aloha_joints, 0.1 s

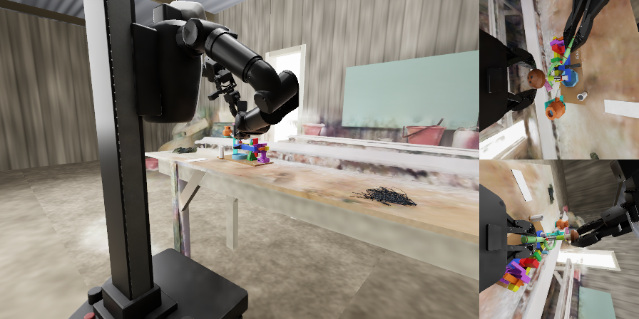R joints -10 -56 53 -124 -40 3 -18, 423 -38 144, 75 61 -27, 63 -77 0, 16. L joints -103 35 -102 -101 -33 -30 -61, 518 43 236, 43 -12 -89, 27 96 0, 54. Camera -577 -840 258, 76 62 -18, 63 -77 0
[-1.798, 0.616, -1.787, -1.762, -0.583, -0.515, -1.069, 0.59, -0.180, -0.969, 0.930, -2.157, -0.698, 0.047, -0.308, 0.17]

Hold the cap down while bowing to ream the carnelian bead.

[-1.798, 0.616, -1.787, -1.762, -0.583, -0.515, -1.069, 0.42, -0.170, -0.981, 0.930, -2.163, -0.696, 0.035, -0.310, 0.00]
